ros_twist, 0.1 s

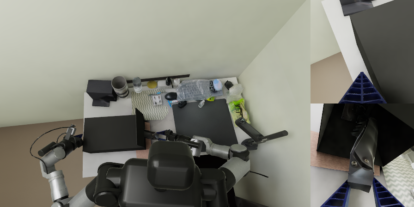R 278 26 61, 20 90 -39, 86 3 51, 38. L 242 525 129, 62 -15 -77, -23 -97 0, 0. Camera 50 22 1359, 34 2 -94, 6 -100 0

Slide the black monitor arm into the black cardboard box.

right_twist: {linear: {x: -0.008, y: 0.029, z: 0.003}, angular: {x: 0.03, y: 0.01, z: 0.01}}
right_gripper: {position: 0.000}
left_twist: {linear: {x: 0.000, y: 0.000, z: 0.000}, angular: {x: 0.00, y: 0.00, z: 0.00}}
left_gripper: {position: 0.000}
